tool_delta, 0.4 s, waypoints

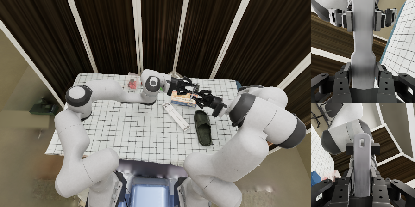R 250 828 601, -94 -12 32, 23 -91 35, 23. L 257 855 667, 97 19 -17, -24 91 -34, 34. Camera 1109, 2 84 54, 100 -3 0

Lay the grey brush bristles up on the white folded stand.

R500500502500500500477 L500501482500500500522
